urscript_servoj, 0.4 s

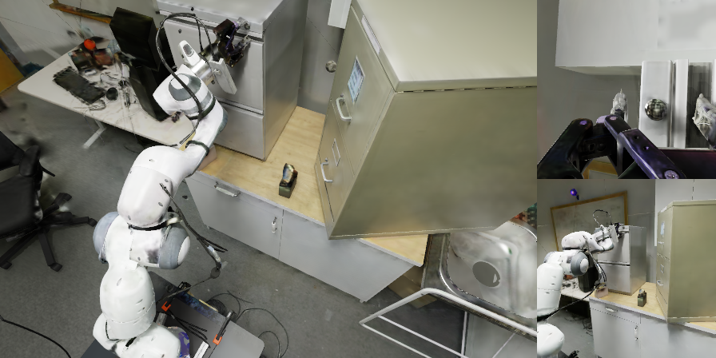R joints 5 22 13 -62 -117 145 20, 823 133 660, 91 -29 31, 32 1 -95, 60. Camera 108 -355 1104, 50 28 -82, 50 -87 0
servoj([0.0932, 0.3803, 0.2250, -1.0795, -2.0423, 2.5339, 0.3468])
rq_move(69)

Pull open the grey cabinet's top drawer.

servoj([0.0999, 0.4048, 0.2360, -1.0419, -2.0093, 2.5231, 0.3211])
